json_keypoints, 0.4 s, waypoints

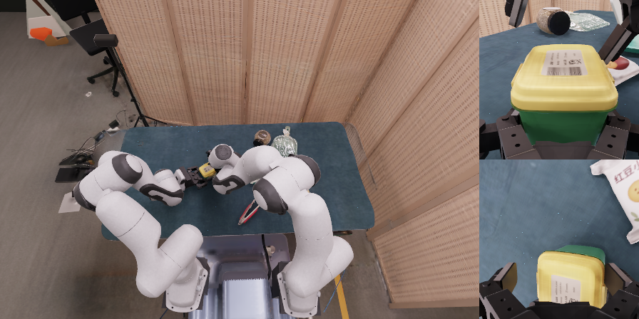R 529 177 81, 34 23 -91, -75 -52 -41, 85. L 504 212 24, 55 -78 -30, -82 -58 0, 62. Camera -147 33 1242, 53 0 -85, 4 -100 2
{"right": {"points": [488.0, 150.1, 190.3, 568.3, 204.4, 102.2, 489.6, 150.1, 59.4]}, "left": {"points": [438.4, 306.2, 59.3, 470.9, 188.9, 23.7, 537.9, 236.1, 23.5]}}

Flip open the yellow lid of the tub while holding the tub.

{"right": {"points": [490.3, 152.7, 195.9, 570.9, 208.0, 108.7, 492.3, 153.8, 65.0]}, "left": {"points": [427.9, 300.7, 51.5, 475.0, 194.6, 14.7, 509.6, 218.1, 14.8]}}
